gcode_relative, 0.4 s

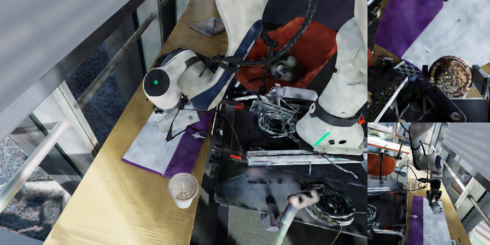R 542 26 157, 6 -56 -83, 85 46 -25, 61. Camera 356 587 753, 17 -63 -76, -97 -26 0

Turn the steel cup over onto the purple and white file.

G91 G1 X26.8 Y8.8 Z-45.1 A-4.5 B-9.8 C-6.7 S20.6
